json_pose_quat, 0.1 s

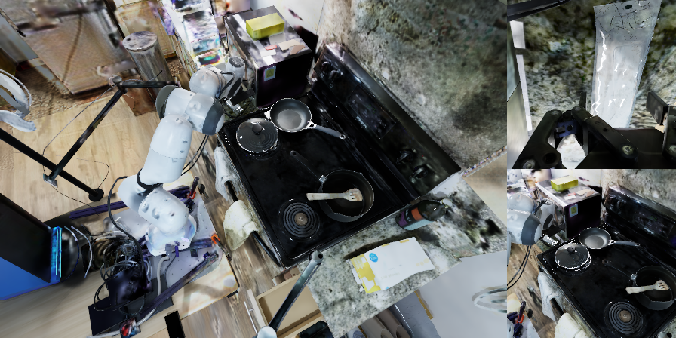R 494 566 10, -5 30 -95, -98 -18 0, 75. Camera 178 -382 1045, 21 41 -89, 90 -45 0
{"arm": {"position": [0.494, 0.566, 0.010], "rotation": [0.099, -0.757, 0.634, 0.120], "gripper": 0.075}}

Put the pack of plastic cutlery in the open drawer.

{"arm": {"rotation": [0.099, -0.757, 0.635, 0.119], "gripper": 0.071}}
